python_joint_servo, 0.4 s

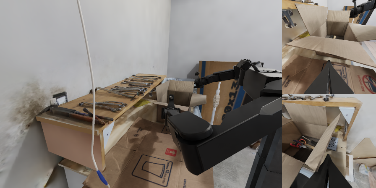R joints -89 108 107 -102 -80 23 7, 337 -499 200, 85 30 -43, 32 -95 -1, 0. L joints 71 -41 -93 101 70 -16 -7, 417 0 157, 18 -93 -33, -98 -20 2, 0. Camera 288 771 529, 37 -87 -32, -92 -39 0
right.servo_j([-1.552, 1.881, 1.860, -1.783, -1.394, 0.393, 0.123])
right.gripper.move(0.000)
left.servo_j([1.247, -0.710, -1.628, 1.770, 1.230, -0.278, -0.125])
left.gripper.move(0.000)

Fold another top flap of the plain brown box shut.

right.servo_j([-1.558, 1.853, 1.638, -2.106, -1.527, 0.046, 0.551])
left.servo_j([1.376, -0.655, -1.589, 1.855, 1.367, -0.192, -0.332])
